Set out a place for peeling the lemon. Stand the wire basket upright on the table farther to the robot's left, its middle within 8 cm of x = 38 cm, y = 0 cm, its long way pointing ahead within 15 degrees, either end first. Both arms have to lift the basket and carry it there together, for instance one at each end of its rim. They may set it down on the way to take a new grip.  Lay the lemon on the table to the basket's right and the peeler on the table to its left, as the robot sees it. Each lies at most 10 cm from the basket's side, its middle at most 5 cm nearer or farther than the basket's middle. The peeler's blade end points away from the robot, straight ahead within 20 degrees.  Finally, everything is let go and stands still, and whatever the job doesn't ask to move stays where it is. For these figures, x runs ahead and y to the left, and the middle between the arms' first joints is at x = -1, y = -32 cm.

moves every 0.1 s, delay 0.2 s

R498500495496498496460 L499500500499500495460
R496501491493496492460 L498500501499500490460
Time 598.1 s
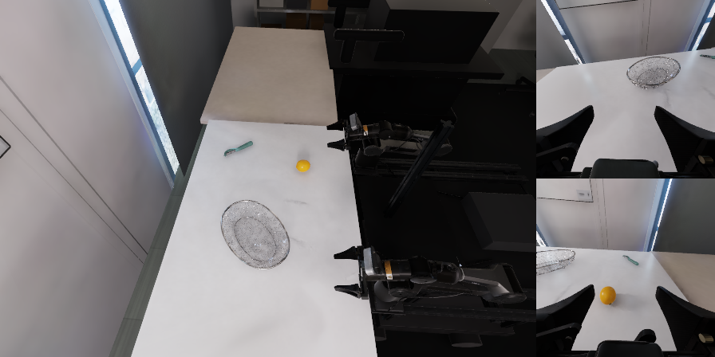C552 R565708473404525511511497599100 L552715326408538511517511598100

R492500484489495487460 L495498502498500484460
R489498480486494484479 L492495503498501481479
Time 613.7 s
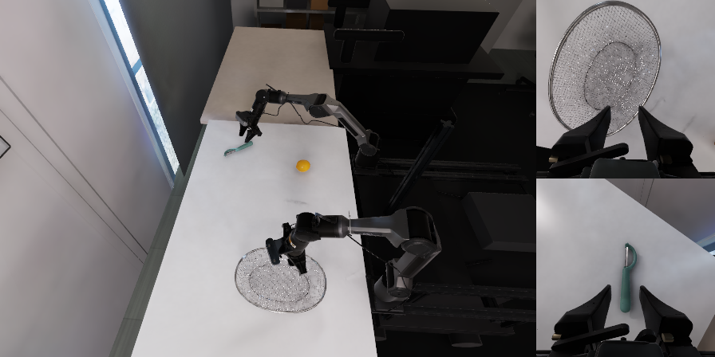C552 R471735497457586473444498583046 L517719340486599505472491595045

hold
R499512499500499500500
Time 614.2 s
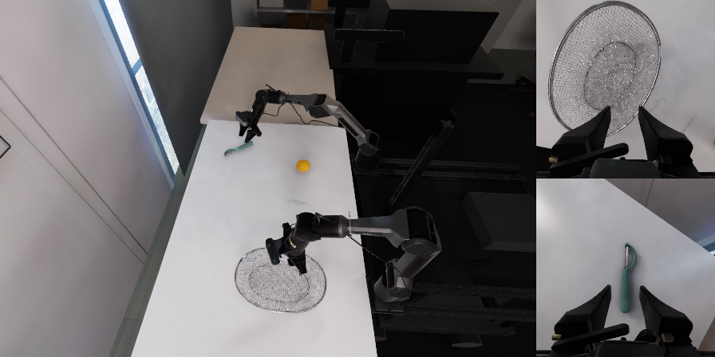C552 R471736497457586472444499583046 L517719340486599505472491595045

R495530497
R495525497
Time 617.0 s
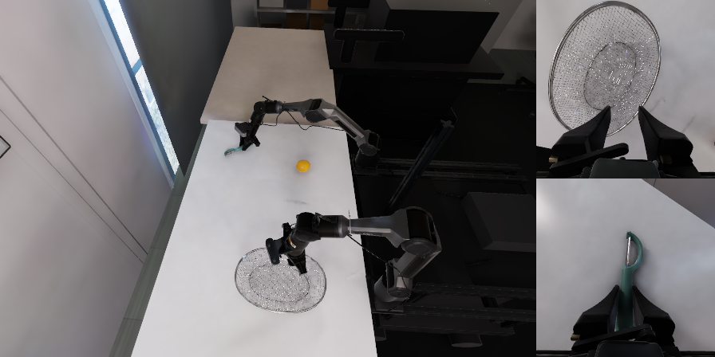C552 R469749495457586472443498582021 L517718340486599505472491595045

R501484500
R501493501
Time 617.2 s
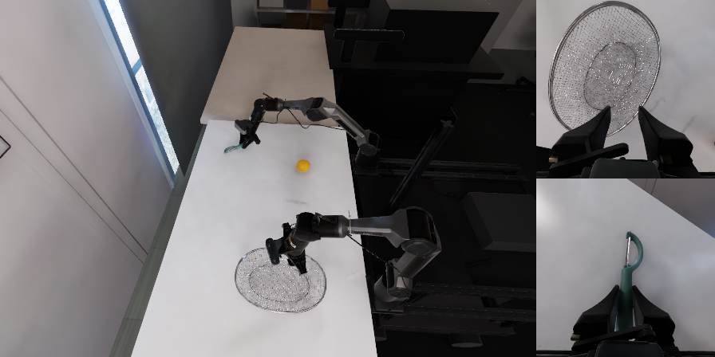C552 R469744494457585471443498582021 L517718340486599505472491595045

R501496501
R501496501
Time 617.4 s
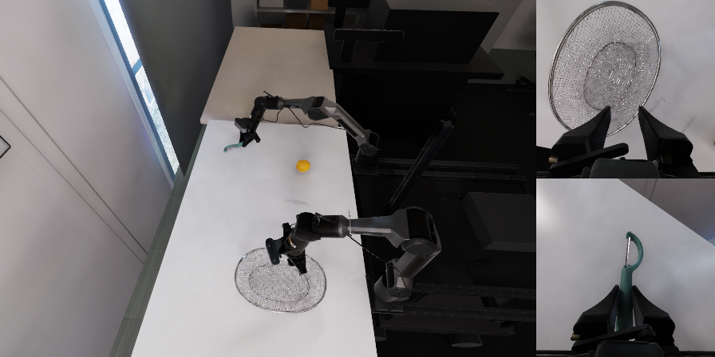C552 R469743494457585471442498582021 L517718340486599505472491595045

R501496501
R501496501
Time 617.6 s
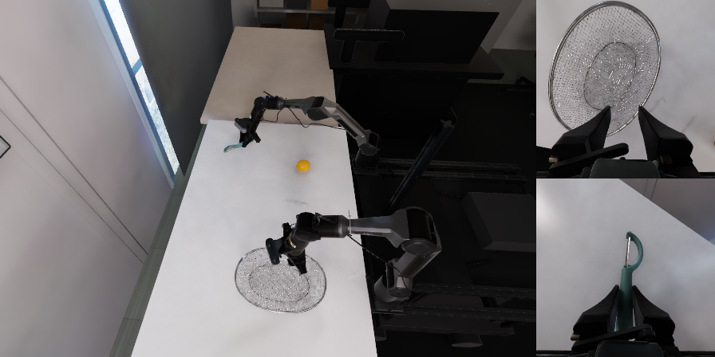C552 R469743494457585471442498582021 L517718340486599505472491595045

R500496501
R500496501
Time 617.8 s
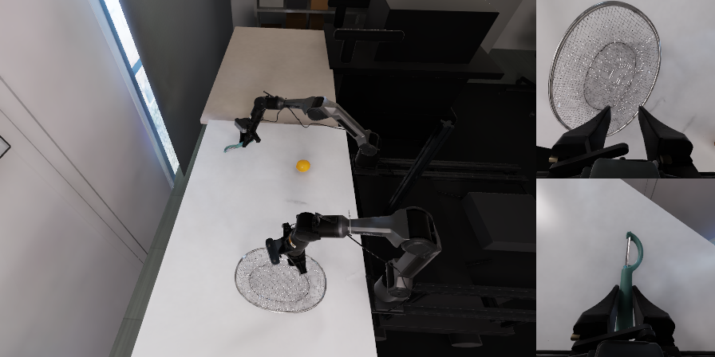C552 R469743494457586471442498582021 L517718340486599505472491595045

R500498501
R500499500
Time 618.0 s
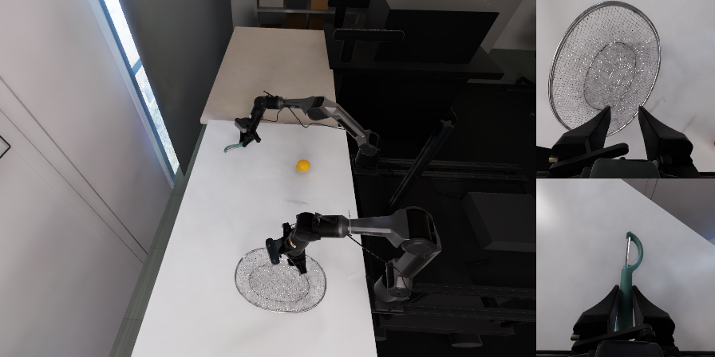C552 R469742494457586472442498581021 L517718340486599505472491595045

hold
hold
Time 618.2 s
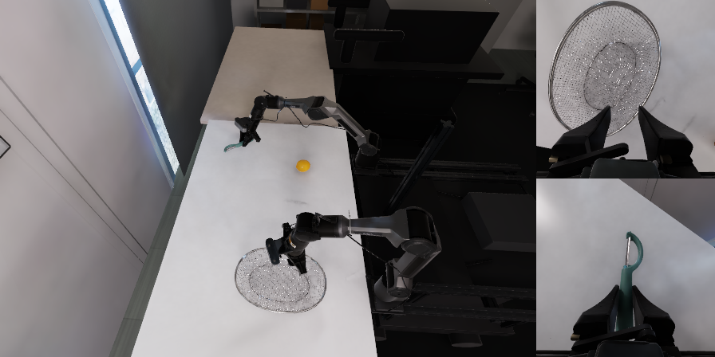C552 R469742494457586472442498581021 L517718340486599505472491595045

R505500488500501500490
R511500475500502500490
R517500458500504500490
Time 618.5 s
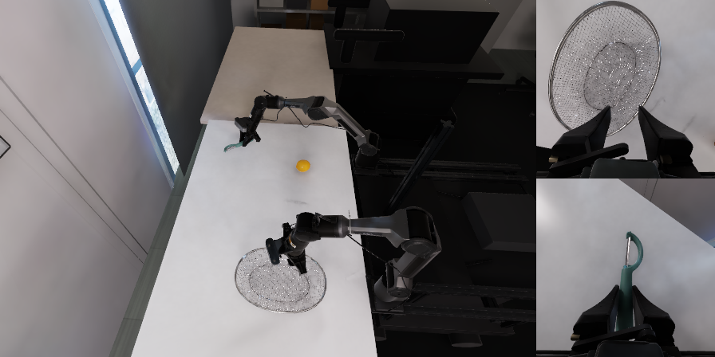C552 R470741494457586472442498582021 L517718340486599505472491595045

R519501445500504501490
R520500438499506501490
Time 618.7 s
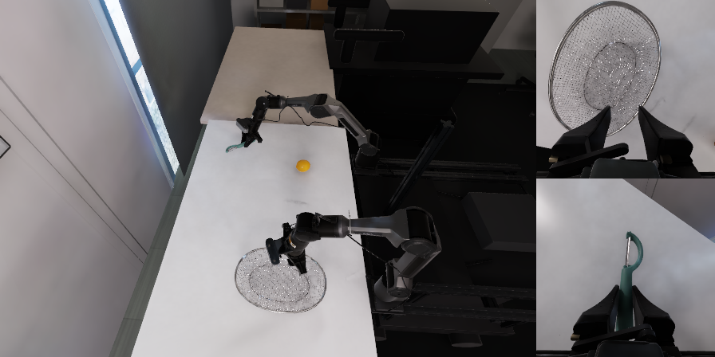C552 R472741490458586473443498582021 L517718340486599505472491595045

R521500437499507502490
R522499438499509502490
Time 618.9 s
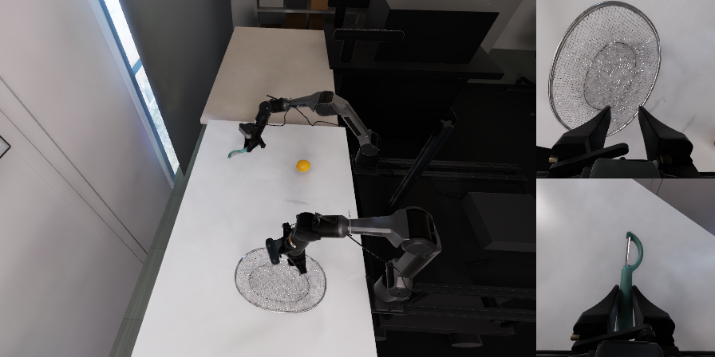C552 R476741480458587474444498583021 L517718340486599505472491595045

R523500439500509502490
R523500440500510501490
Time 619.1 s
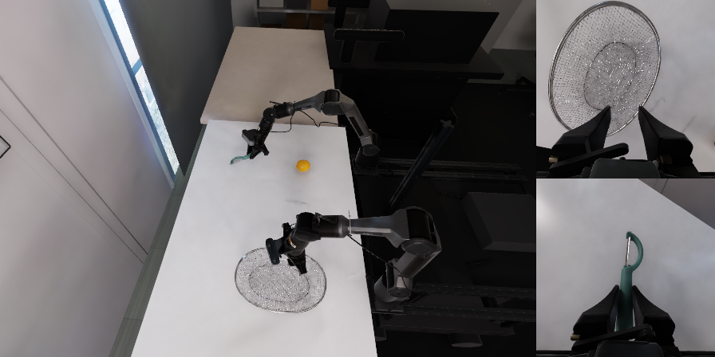C552 R480740469457587475446498584021 L517718340486599505472491595045

R523501441500510501490
R524501441500510501490
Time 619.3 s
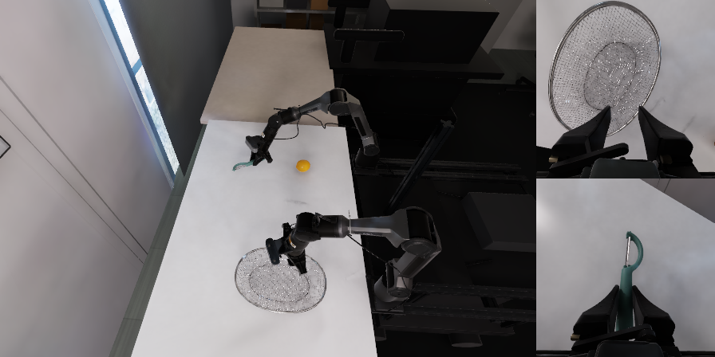C552 R484739458455586477450498587021 L517718340486599505472491595045

R524501442500510501490
R524501442501509501490
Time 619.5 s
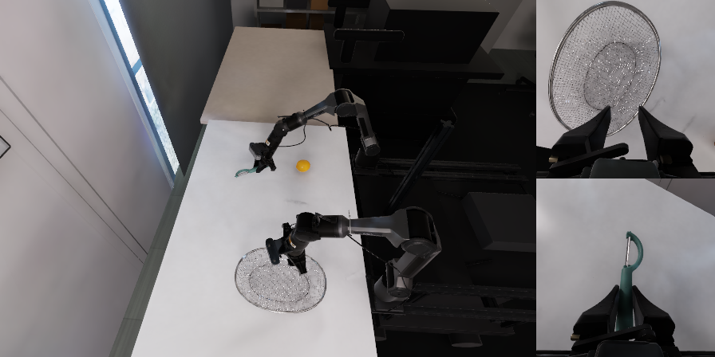C552 R488739448454586479455498589021 L517718340486599505472491595045

R524500442501509501490
R524500443500509502490
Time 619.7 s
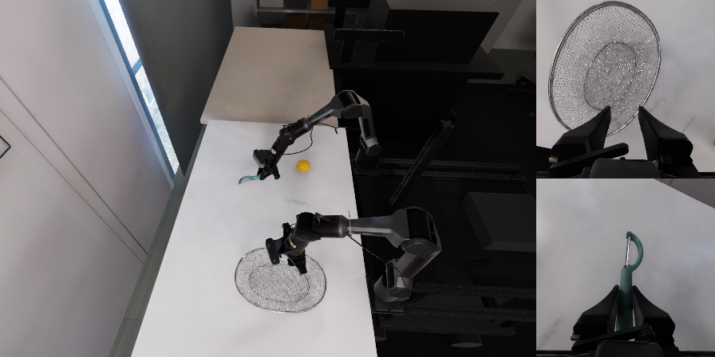C552 R494738435454587482460497592021 L517718340486599505472491595045

R524501443500508502490
R522503447499507501490
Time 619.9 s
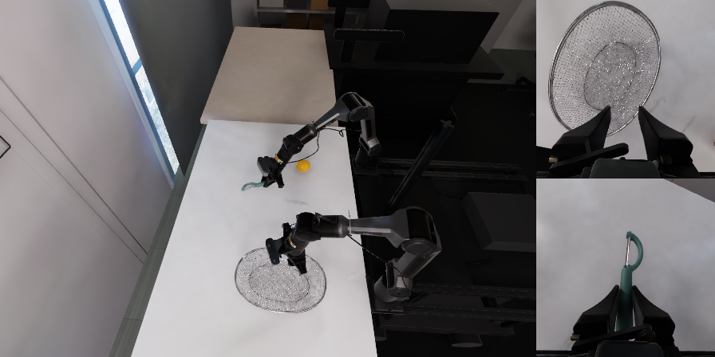C552 R497738427453587485463496593021 L517718340486599505472491595045

R520504451500506501490
R516513462500504500490
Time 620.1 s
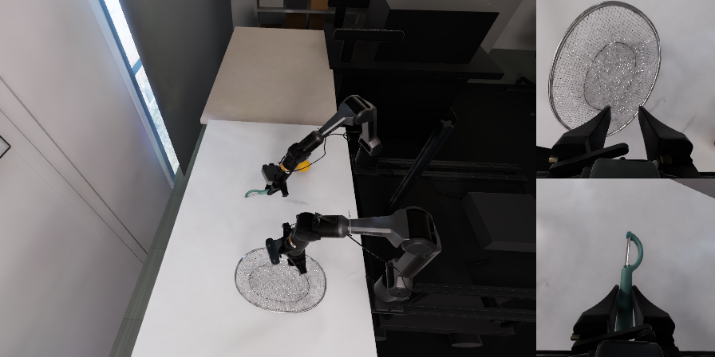C552 R501738417451586487467496594021 L517718340486599505472491595045

R512522470501503500490
R507530484
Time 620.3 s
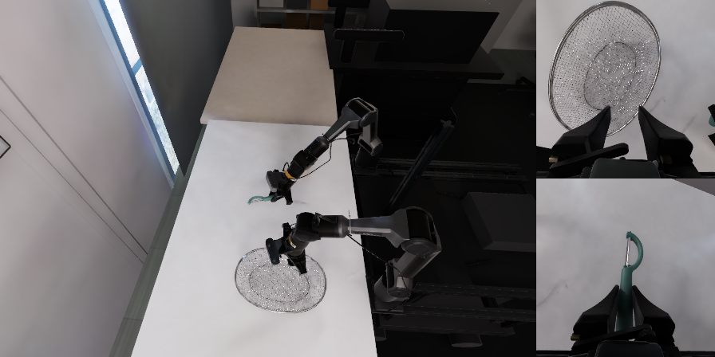C552 R505737409450586488470496595021 L517718340486599505472491595045

R503532492
R500527496
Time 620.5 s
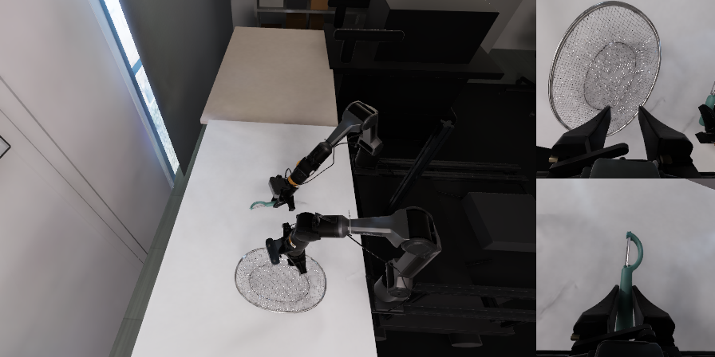C552 R507741404450586490472495596021 L517718340486599505472491595045

R501524498
R502518499
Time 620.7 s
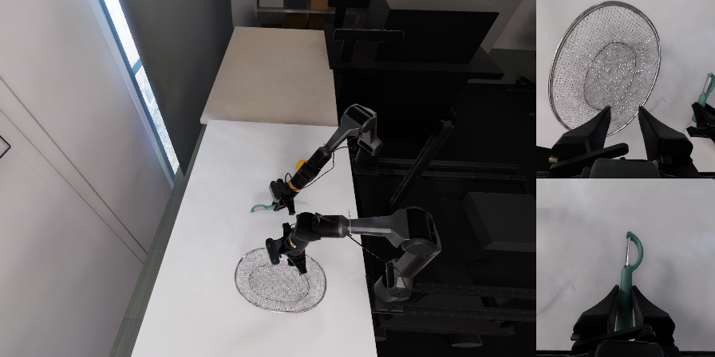C552 R507744403450586490473495596021 L517718340486599505472491595045

R503514499
R503511499
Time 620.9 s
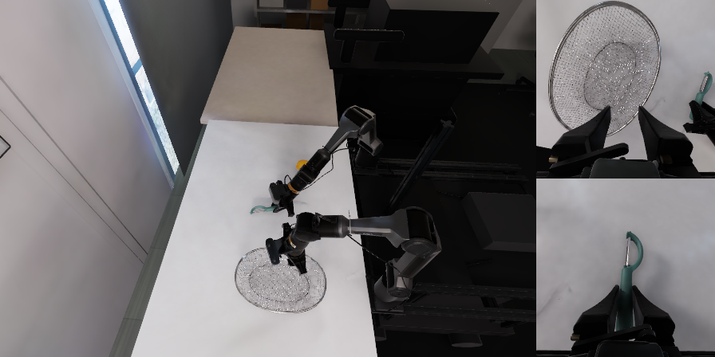C552 R506746403449586490474495596021 L517718340486599505472491595045

R503510499
R503510499
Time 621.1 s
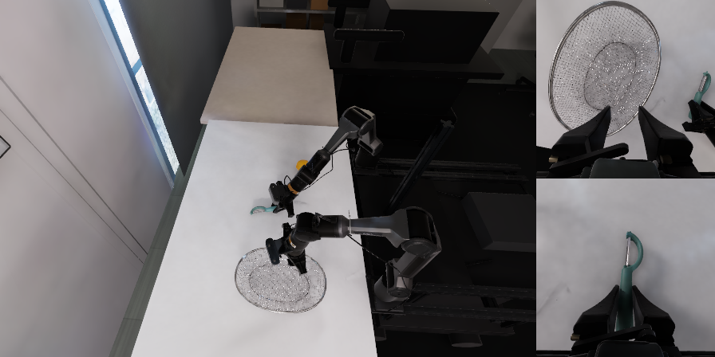C552 R506747403449585490474495596021 L517718340486599505472491595045

R503510499
R503509500
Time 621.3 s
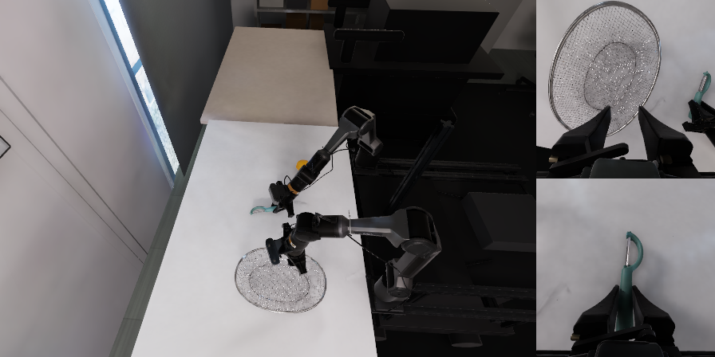C552 R506747403449585490474495596021 L517718340486599505472491595045

R502505500
R501502500
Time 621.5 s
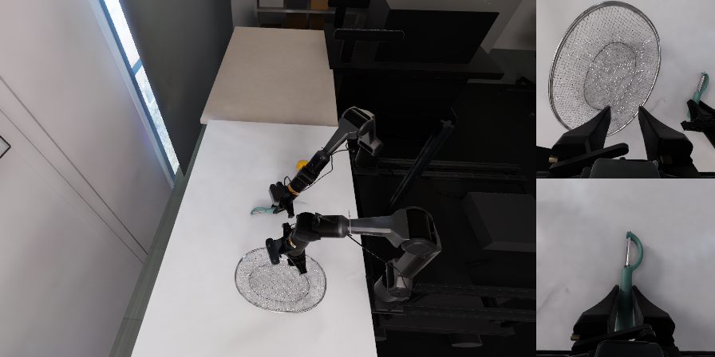C552 R506748403450586490473495596021 L517718340486599505472491595045

hold
hold
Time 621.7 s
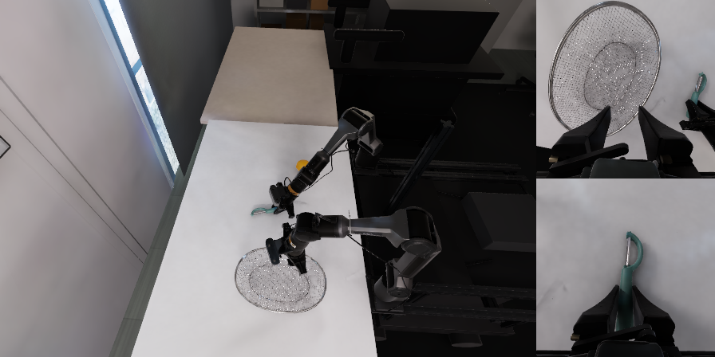C552 R507749403450586490473495596021 L517718340486599505472491595045

R500500500500501500540
R500500500500501500540
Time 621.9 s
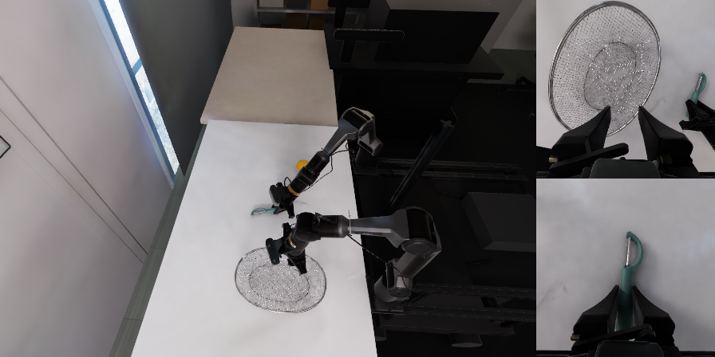C552 R507749403450586490472495596021 L517718340486599505472491595045

R500488500500501500540 L499502508
R500476501500500500540 L498504516
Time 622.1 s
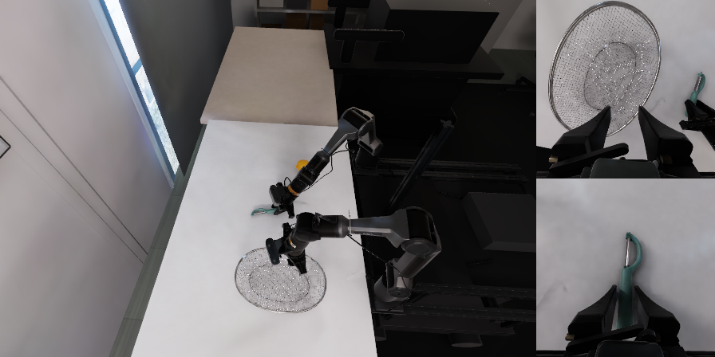C552 R507749403450586490473495596038 L517718340486599505472491595045

R504458507500500499530 L496508530501501499500
R507443512500500499515 L495511540501501498500
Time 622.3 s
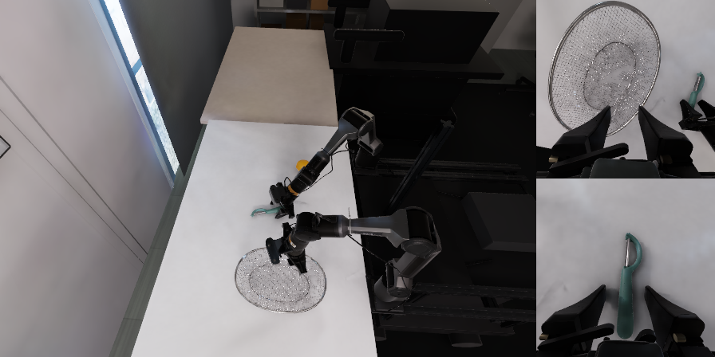C552 R507749403450586490472495596070 L517718341486599505472491595045

R518452531500499497500 L493514549
R527468549501498494500 L492515554501500498500
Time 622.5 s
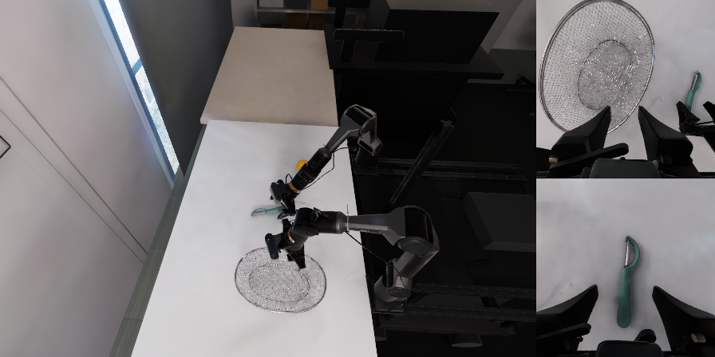C552 R508743404451586490471495596090 L516719346487599505472491596045

R535486562502496492500 L492516556501499497500
R540497566503495489500 L492516557
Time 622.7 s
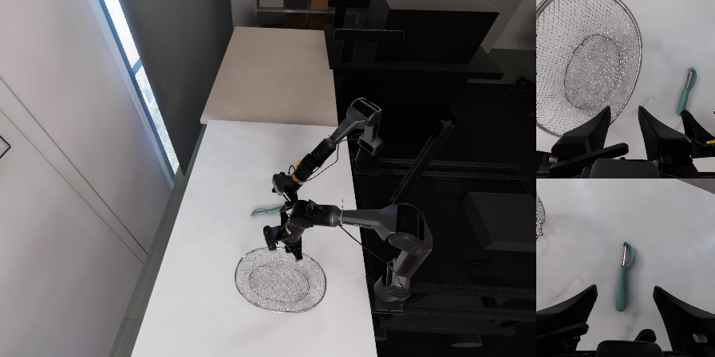C552 R512732410452587488469496595091 L515722356488599506473492596045

R541499565502494489500 L493516557500500497500
R541498563502493489500 L495517556500500496500
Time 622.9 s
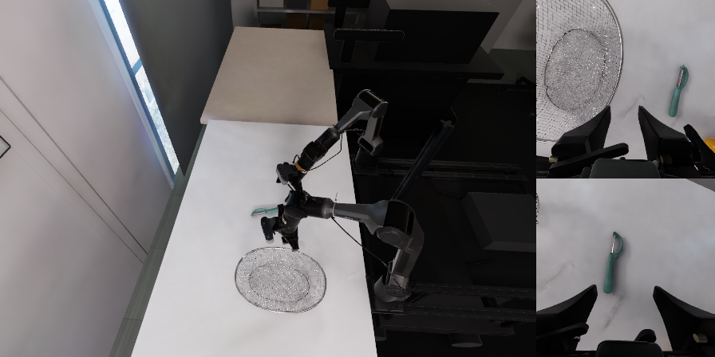C552 R517732418455589489467495594091 L513724363489599506473491596045

R541496562501493490500 L496517555500500496500
R542496561501493490500 L497517554500500496500
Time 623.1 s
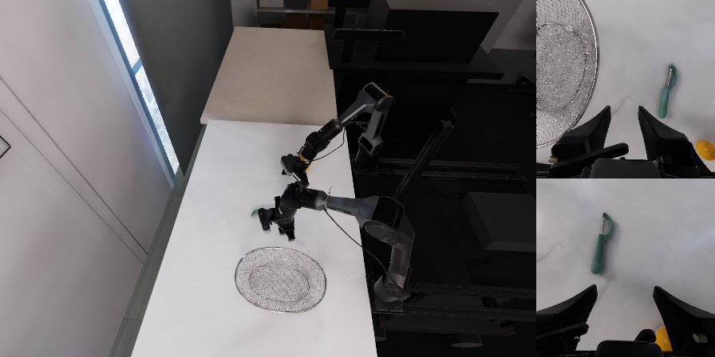C552 R525732432462592489463496593091 L511727376489599507474490596045

R541496559501494491500 L498516551500500496500
R540496556501494492500 L499515547499500496500
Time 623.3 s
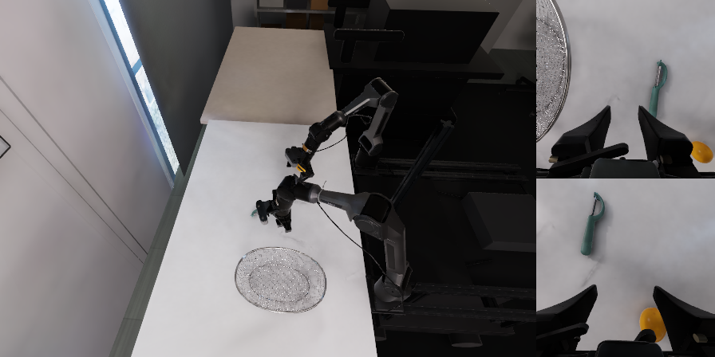C552 R531731443468594488459497591091 L509730385491599507474490596045

R533496545500496493500 L500512538499499496500
R528496535499497495500 L501510530499499496500
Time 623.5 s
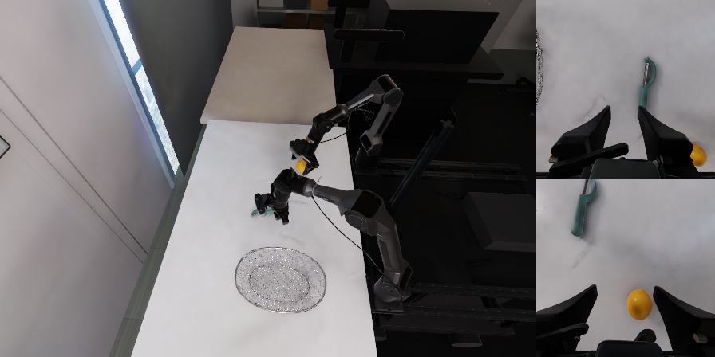C552 R536730450471595489457498590091 L508731391491599507474491596045

R517497519499498497500 L503507517499499497500
R510498507 L504505507
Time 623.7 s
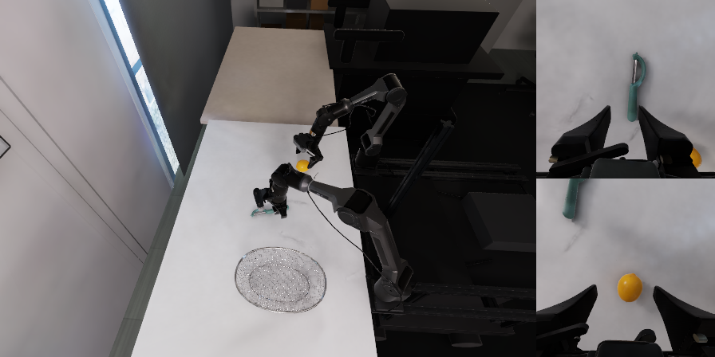C552 R541730458474596489455498589091 L508733398492599507474491596045

R505499500 L504503501
R504499499 L503502500
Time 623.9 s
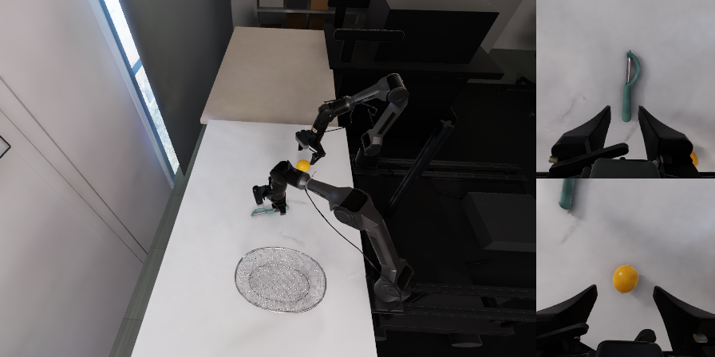C552 R543730462476596489454498589091 L508734401493600507474492596045

R504498499 L503503501
R504498498 L504503500
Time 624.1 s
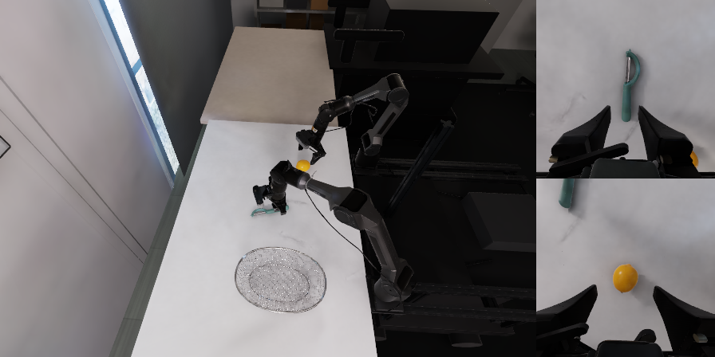C552 R543730462476596489453498588091 L508734401493600507474492596045

R503499499 L503503500
R502500499 L503502500
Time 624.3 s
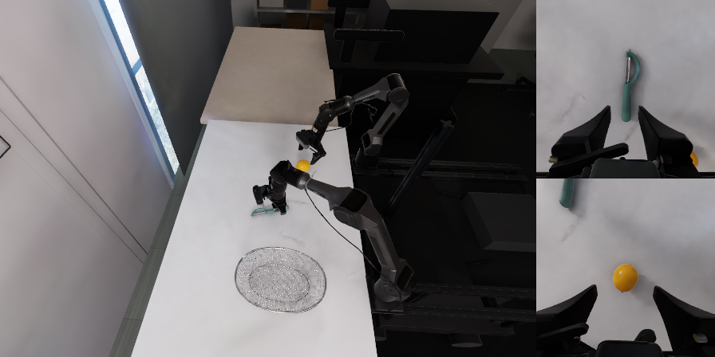C552 R544729462476596488453499589091 L508734401494600507473492596045

L502501500
L502501500
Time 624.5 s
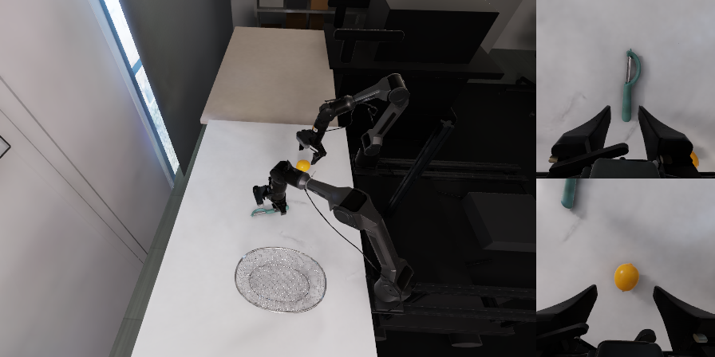C552 R544729461476596488454500589091 L508734401494600506473492596045

hold
hold
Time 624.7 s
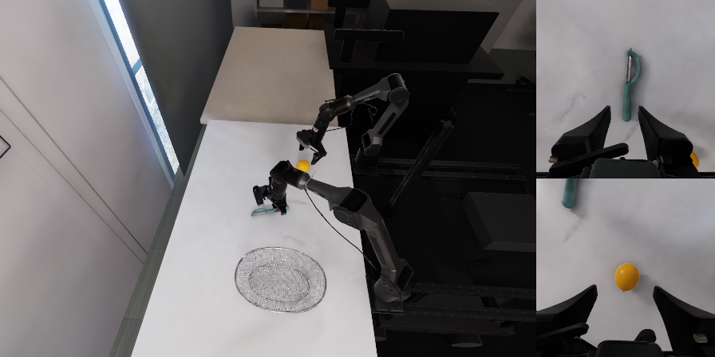C552 R544729461476596488454500589091 L508734401494600506473492596045

hold
R498512500 L501511503
R496525500 L501522505
R493534500 L501529506
R491537500 L500531506
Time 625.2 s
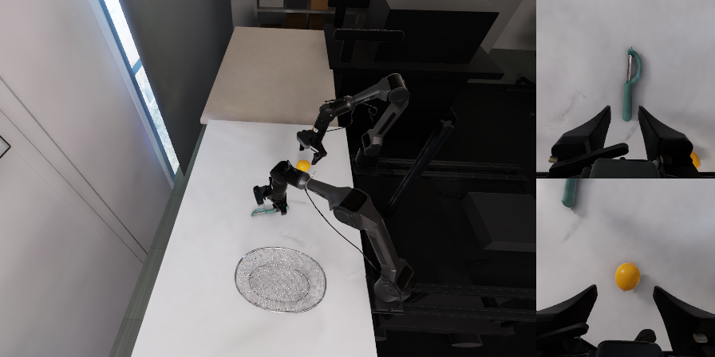C552 R545731461477596487454501589091 L509736401495600506473493596045

R491532499 L498526505
R492527498 L497521504
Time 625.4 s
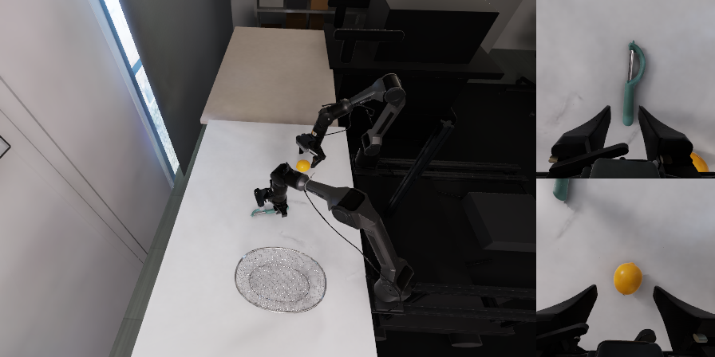C552 R544736461477597487454501589091 L509741401496600504473495596045

R493520499 L497515504
R494516499 L497511503
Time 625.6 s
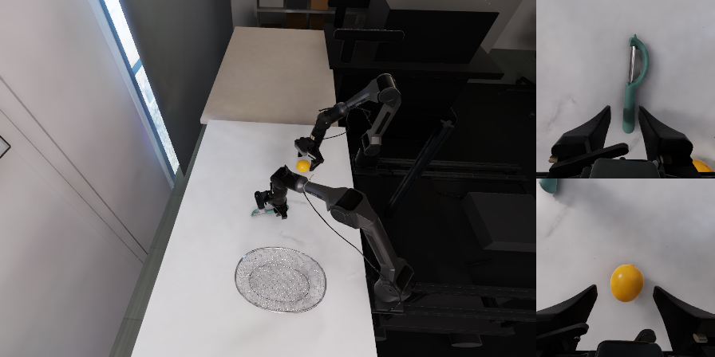C552 R543742461477597487455501589091 L510746402496600504473495596045

R496510499 L498506503
R497506499 L498503503
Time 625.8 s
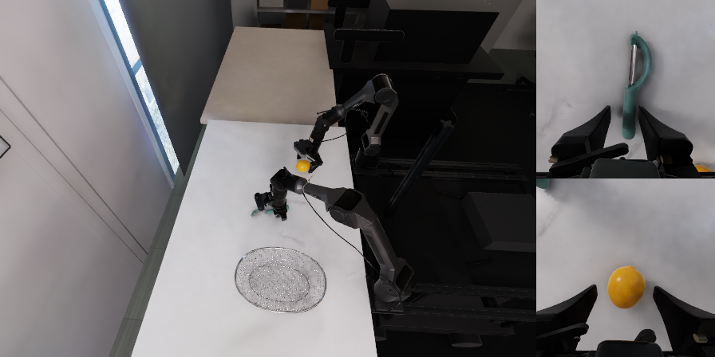C552 R543744461477596487455501589091 L509748402496600504473495596045

R498504499 L498501503
R498504499 L498501502
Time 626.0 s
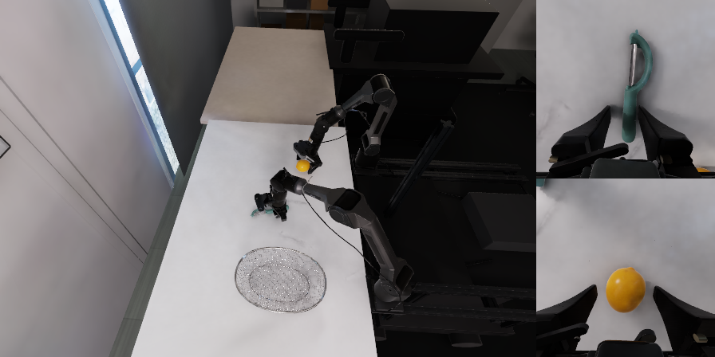C552 R542745461477596487455501589091 L509749402496600504473495596045

R498503499 L498500502
R498504499 L498500502
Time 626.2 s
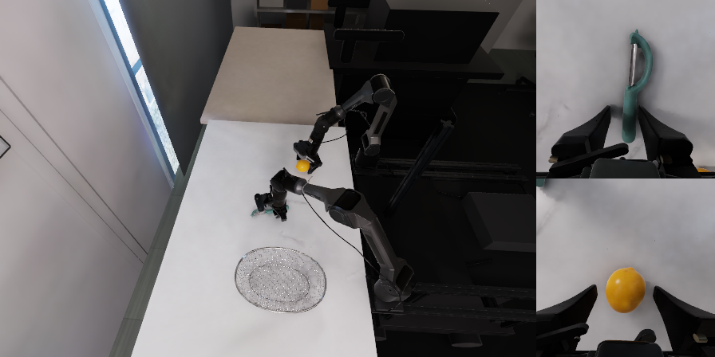C552 R542745461476596487455501589091 L509749402496600504473495596045

R499503499 L499500502
hold
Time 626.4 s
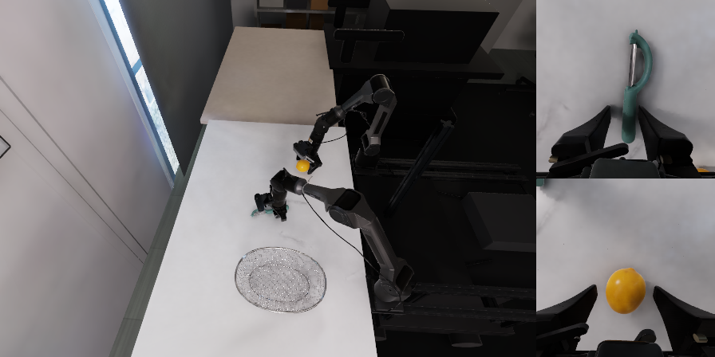C552 R542746461476596487454501589092 L509749402495600505473494596045

hold
hold
